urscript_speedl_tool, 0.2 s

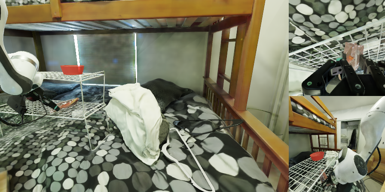R -465 312 807, 32 76 56, -79 -11 60, 29. Camera 501, 0 30 95, 100 1 0

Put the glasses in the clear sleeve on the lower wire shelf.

speedl(in_tool([-0.001, -0.001, -0.002, 0.00, 0.00, 0.00]), a=5)
rq_move(255)
